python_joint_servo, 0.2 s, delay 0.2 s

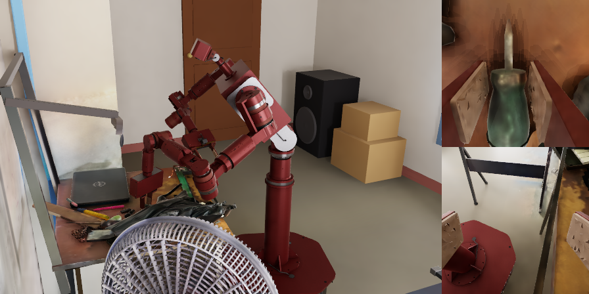R joints -1 82 16 -96 88 59 -44, 358 65 113, -40 73 -56, 89 44 -6, 74. L joints -14 55 -18 -95 -67 87 -14, 634 347 26, 10 -10 -99, -67 -74 0, 27. Base. Head 0 63. Camera 483 2013 876, -9 -94 -34, -100 9 0
right.servo_j([-0.023, 1.439, 0.277, -1.675, 1.540, 1.028, -0.760])
right.gripper.move(0.074)
left.servo_j([-0.245, 0.966, -0.320, -1.663, -1.175, 1.511, -0.247])
left.gripper.move(0.027)
base.move(0.000, 0.000, 0.000)
head.move(0.000, 1.099)

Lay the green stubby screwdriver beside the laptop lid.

left.servo_j([-0.246, 0.966, -0.320, -1.665, -1.179, 1.517, -0.247])
left.gripper.move(0.014)
base.move(0.000, 0.000, -0.001)
head.move(0.000, 1.097)
